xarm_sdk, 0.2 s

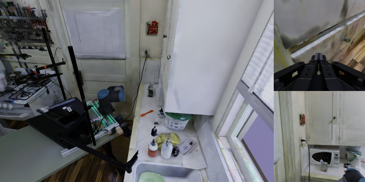R 168 -189 -399, 1 -83 -56, -99 -7 9, 2. Camera -435 -1085 1055, 50 64 -58, 79 -62 0
arm.set_servo_cartesian([168.3, -189.5, -398.6, 171.2, -55.4, -78.6])
arm.set_gripper_position(16)

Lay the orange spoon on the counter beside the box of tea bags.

arm.set_servo_cartesian([164.5, -133.0, -324.1, 150.4, -49.2, -60.7])
arm.set_gripper_position(15)
